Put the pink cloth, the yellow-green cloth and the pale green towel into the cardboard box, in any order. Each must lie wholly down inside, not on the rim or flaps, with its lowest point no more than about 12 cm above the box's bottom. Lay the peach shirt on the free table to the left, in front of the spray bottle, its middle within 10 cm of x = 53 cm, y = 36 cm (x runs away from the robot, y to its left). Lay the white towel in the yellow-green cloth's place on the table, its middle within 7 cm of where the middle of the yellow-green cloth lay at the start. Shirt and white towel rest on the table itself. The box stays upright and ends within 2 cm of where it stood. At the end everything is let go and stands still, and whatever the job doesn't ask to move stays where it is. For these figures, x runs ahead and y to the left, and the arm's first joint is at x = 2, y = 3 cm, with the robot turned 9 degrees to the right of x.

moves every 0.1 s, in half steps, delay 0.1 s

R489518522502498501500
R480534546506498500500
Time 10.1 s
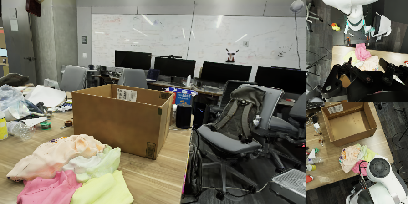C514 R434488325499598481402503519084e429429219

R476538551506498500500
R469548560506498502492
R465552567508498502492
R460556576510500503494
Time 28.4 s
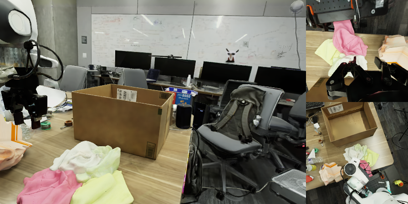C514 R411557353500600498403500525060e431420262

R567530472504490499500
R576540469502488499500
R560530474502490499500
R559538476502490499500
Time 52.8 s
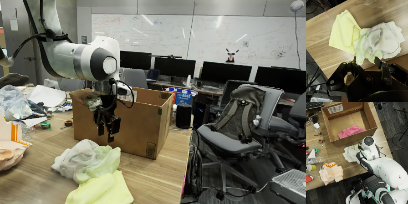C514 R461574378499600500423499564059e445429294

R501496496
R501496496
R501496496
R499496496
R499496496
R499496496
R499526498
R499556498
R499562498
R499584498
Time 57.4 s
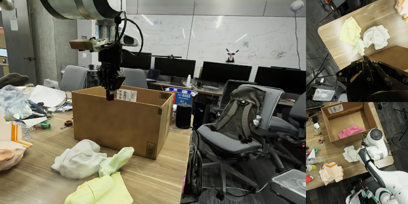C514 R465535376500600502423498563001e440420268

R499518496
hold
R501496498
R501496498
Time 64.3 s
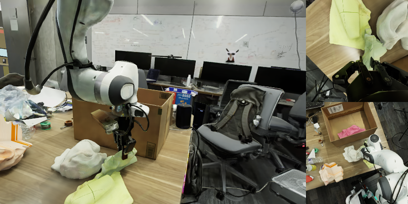C514 R478591378500600499435501576024e452439307

R499506504500498500477
R499504502
hold
hold
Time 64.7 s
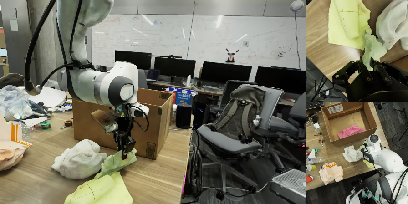C514 R477592379500600500435500576024e452439307

hold
R501468498
R501436498
R501390498
R498348493
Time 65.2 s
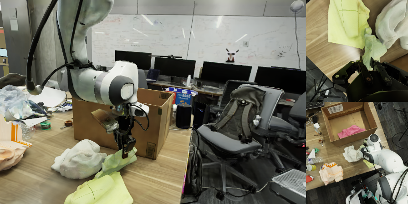C514 R478590380500600500434500575023e452438306

R497318489
R497350482
R497350476498500499479
R496352472496500499480
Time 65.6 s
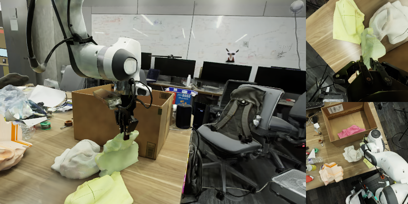C514 R478571383499600501435499576020e449431296

R497342470496500499480
R500326473497500497480
R499318475
R500362473
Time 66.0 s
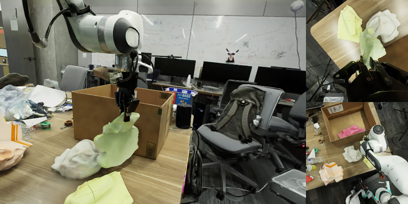C514 R478551382498600501434498575020e446425285

R500368473
R502370473
R503374476495502496490
R504376478497502497490
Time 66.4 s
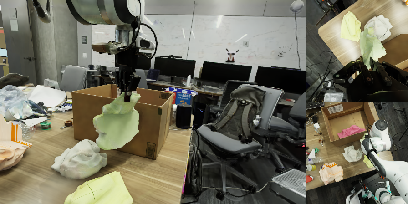C514 R477533382498600501434498575020e443422275

R503410476497504495490
R503442476497504495490
R504470474495504494490
R504482474495504496490
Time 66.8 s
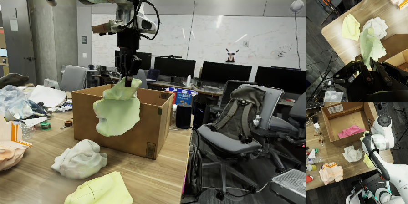C514 R477522382498600502433497575020e442421271

R503484476495504496490
R503484478495504496490
R504484480497504495490
R502484486
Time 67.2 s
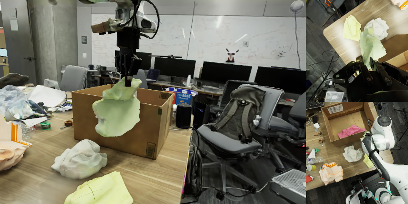C514 R478521381499600500434499575020e442421270

R501488490
R498496493
R499502496
R499508498
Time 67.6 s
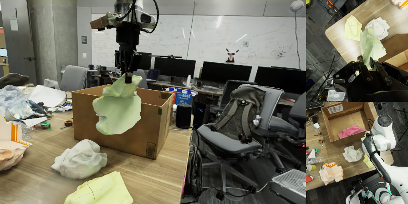C514 R478519379500600500435500576020e441421269

R499508498
R498506499
hold
hold
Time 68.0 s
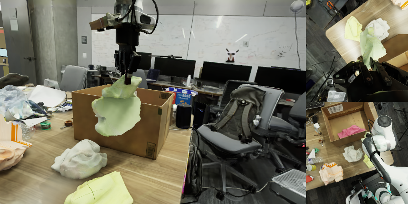C514 R478520379500600499435501576020e441421268

R501500504
R501500504
R501500504
R501500504
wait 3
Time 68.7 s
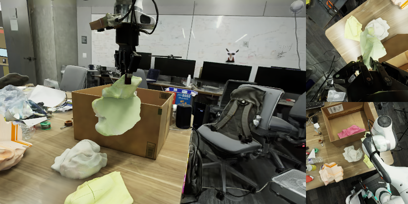C514 R478520379500600500435500576020e441421268

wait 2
R500466500
R501430502499498502490
R501384504
R501350504498494501490
R497336522500494500490
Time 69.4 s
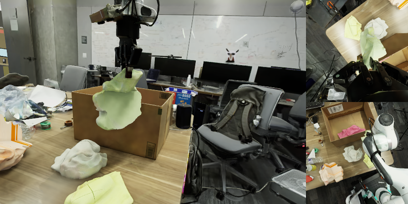C514 R478512380500600501435500576020e441420267

R497336539502492501490
R498374562504492499490
R499414581504492499490
R500448596504492499490
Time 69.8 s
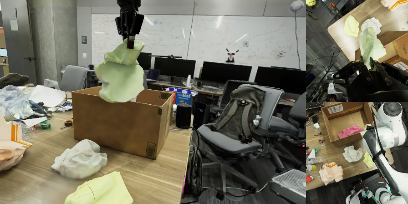C514 R478488384502600506434497575020e440420265

R500478582499492502490
R503494589501494502490
R502500597504494501490
R501500609508494500490
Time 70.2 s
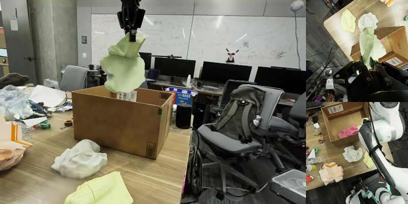C514 R478484394504599510432495573020e441421271

R498500596508494500490
R499500600510494501490
R499500606512496502490
R501500615512496502490
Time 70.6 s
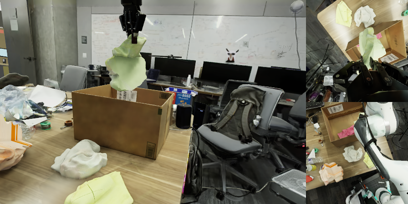C514 R478484406506599515431493572020e443423279

R498502598510496503490
R497504601510496503490
R497504608511498503490
R496502618514498502490
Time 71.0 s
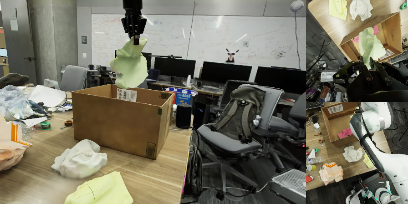C514 R478483418507597521429490570020e444426287

R497502599511498503490
R496508603511498503490
R497512608511498503490
R498516616514498502490
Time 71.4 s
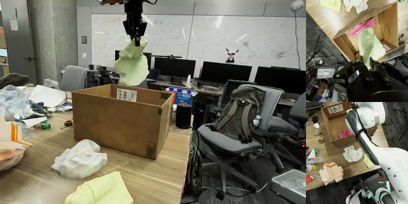C514 R478483430508596528428487568020e445429294

R497516599510498503490
R498532596507498504490
R498546596507498504490
R499556600507498504490
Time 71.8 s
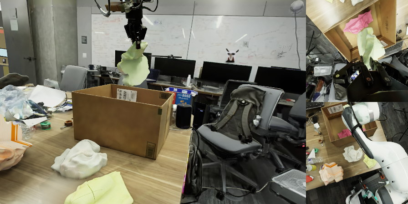C514 R478486442509594533427484567020e446434302

R498550583505498504490
R498564570
R499576560498500506490
R498588554496500507490
